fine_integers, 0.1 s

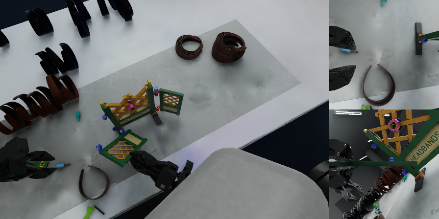R 315 73 172, 82 57 3, -41 63 -66, 10. L 424 347 130, -5 -41 -91, -100 3 5, 32. Camera 165 21 872, 34 -17 -93, -44 -90 0
31469,7314,17236,-9462,12136,-880,1003,42421,34710,13009,19483,-19873,3709,3186

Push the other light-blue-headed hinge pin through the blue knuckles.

31712,7679,17146,-8980,12490,-426,0,42892,35569,11830,19077,-20317,3533,3238
